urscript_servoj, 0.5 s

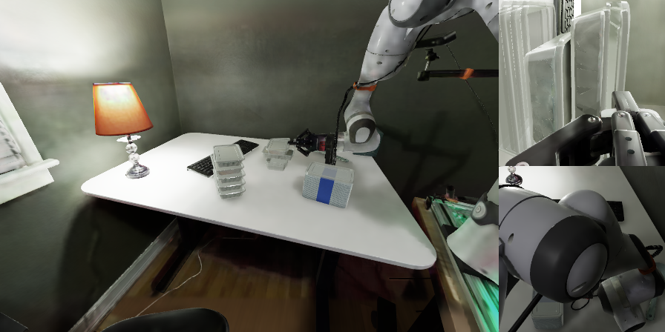R joints -31 40 -18 -124 121 95 -70, 559 -305 116, 96 25 -11, 11 2 99, 3. Camera 323 506 414, 43 -78 -45, -87 -48 0
servoj([-0.5343, 0.6954, -0.3172, -2.1625, 2.1089, 1.6505, -1.2199])
rq_move(248)

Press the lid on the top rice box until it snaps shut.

servoj([-0.5069, 0.5848, -0.3533, -2.2226, 2.0458, 1.7610, -1.1720])
rq_move(234)
